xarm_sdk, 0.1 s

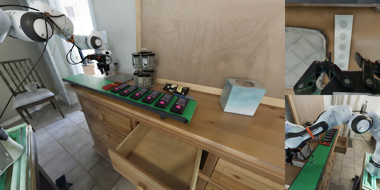R 670 371 34, 0 0 -100, -25 97 0, 62. Camera 250 -611 335, 59 66 -47, 73 -68 -4
arm.set_servo_cartesian([669.8, 370.9, 33.8, 179.9, -0.1, -165.8])
arm.set_gripper_position(597)

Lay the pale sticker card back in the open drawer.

arm.set_servo_cartesian([668.6, 371.0, 27.9, 179.9, -0.1, -166.0])
